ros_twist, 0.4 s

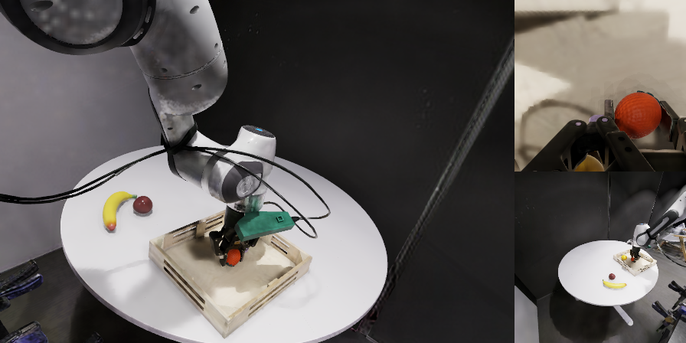R 628 -152 24, 0 0 -100, -93 37 0, 42. Camera 106 -480 578, 77 46 -44, 58 -79 20

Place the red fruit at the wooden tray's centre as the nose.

twist: {linear: {x: -0.001, y: 0.000, z: 0.001}, angular: {x: 0.00, y: 0.00, z: 0.00}}
gripper: {position: 0.010}
